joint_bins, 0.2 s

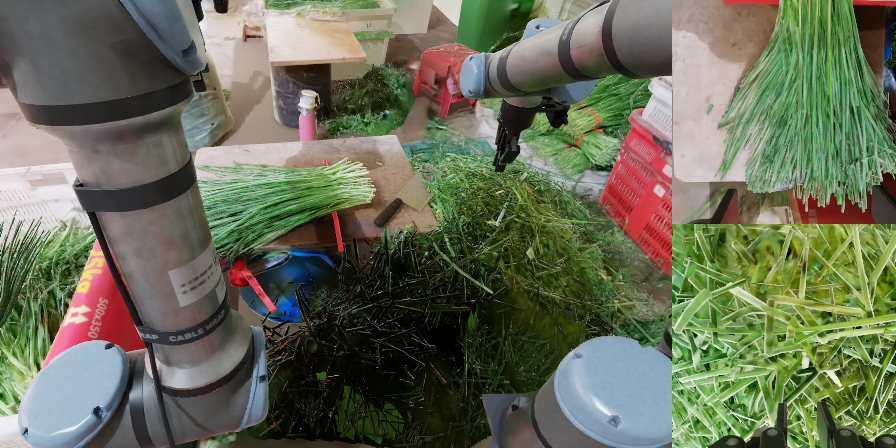R joints -85 -112 -99 -59 90 104, 603 -391 93, 0 0 -100, -99 17 0, 24. L joints -77 -101 -81 -88 86 94, 590 279 308, 1 -8 -100, -99 -15 0, 88. Camera -188 23 658, 72 -1 -69, -1 -100 0

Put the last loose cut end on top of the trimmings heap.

128 128 128 128 128 128 68 128 128 128 128 128 128 254
